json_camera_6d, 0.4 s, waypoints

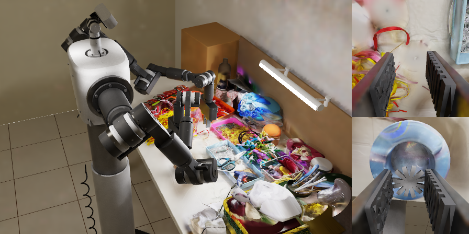R 13 148 1910, 0 82 57, 46 51 -73, 26. L 163 35 2116, -1 83 56, 36 52 -77, 27. Camera 1342, 0 -83 -56
{"right": {"position": [0.013, 0.148, 1.910], "rotation": [0.886, -0.264, 0.382, 0.464, 0.505, -0.727], "gripper": 0.026}, "left": {"position": [0.163, 0.035, 2.116], "rotation": [0.933, -0.196, 0.301, 0.359, 0.525, -0.772], "gripper": 0.027}}

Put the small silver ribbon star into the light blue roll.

{"right": {"position": [0.012, 0.160, 1.917], "rotation": [0.886, -0.264, 0.382, 0.464, 0.505, -0.727], "gripper": 0.041}, "left": {"position": [0.163, 0.034, 2.116], "rotation": [0.933, -0.197, 0.301, 0.360, 0.525, -0.771], "gripper": 0.026}}
